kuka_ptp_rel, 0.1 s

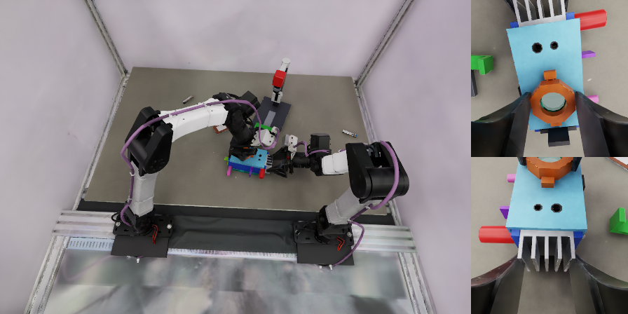R joints 6 90 22 21 -68 -46, 245 -130 48, 16 95 -27, 99 -16 0, 49. L joints -46 115 93 -53 25 57, 262 -33 93, -16 -47 -87, -96 30 1, 52. Camera -192 -1 869, 49 1 -87, 4 -100 2

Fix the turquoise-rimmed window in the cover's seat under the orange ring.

R: PTP_REL {A1 0.01, A2 -0.06, A3 -0.01, A4 0.05, A5 -0.08, A6 0.04}
R: GRIP(34.6)
L: PTP_REL {A1 0.10, A2 -0.02, A3 -0.06, A4 -0.02, A5 0.17, A6 0.05}
L: GRIP(64.2)
